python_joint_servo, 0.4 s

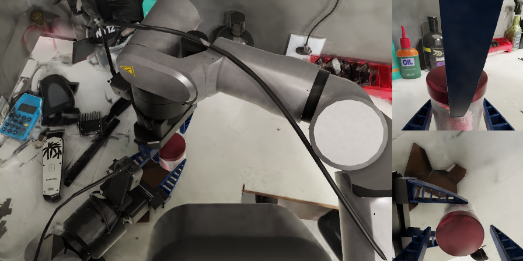R joints -125 -28 91 -65 60 -87 101, 385 40 127, 0 0 -100, 79 -61 0, 71. L joints 10 23 -13 -136 -119 -28 -51, 381 41 86, 74 -67 0, -67 -74 0, 53. Camera -1 10 857, 49 -2 -87, -2 -100 1
right.servo_j([-2.181, -0.487, 1.583, -1.140, 1.039, -1.512, 1.768])
right.gripper.move(0.071)
left.servo_j([0.168, 0.400, -0.231, -2.372, -2.078, -0.490, -0.894])
left.gripper.move(0.053)

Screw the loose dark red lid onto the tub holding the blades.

right.servo_j([-2.149, -0.789, 1.560, -1.643, 1.188, -1.160, 1.937])
right.gripper.move(0.072)
left.gripper.move(0.011)
